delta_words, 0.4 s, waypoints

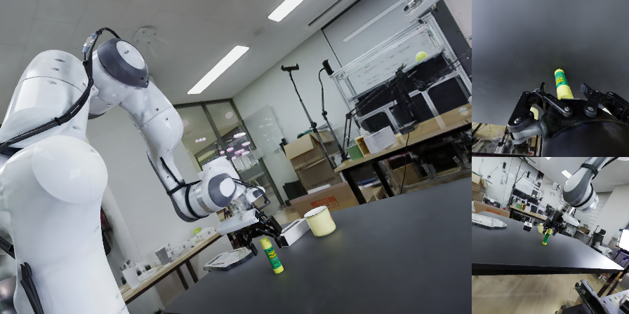R -9 259 893, 10 98 19, -89 0 46, 85. Camera 333, 3 -7 100, 90 44 0

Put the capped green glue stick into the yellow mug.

R near 1 tipaway 0 close 43
